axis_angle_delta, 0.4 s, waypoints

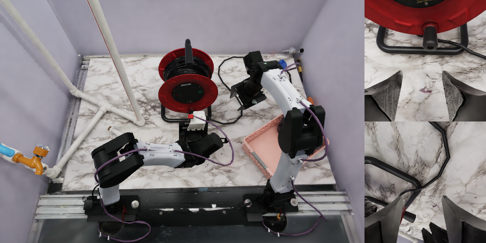R 389 -203 128, 20 3 -98, -87 -45 -19, 58. L 283 -4 98, 95 6 -31, 6 -100 -3, 58. Camera -156 44 958, 48 -1 -88, -2 -100 1

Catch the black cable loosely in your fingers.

right position: 0.2 -0.7 -0.9; rotation: -0.11 0.75 -0.66 7.8; gripper: 5.8
left position: 0.0 -0.2 0.1; rotation: -0.35 0.34 -0.87 0.8; gripper: 5.8
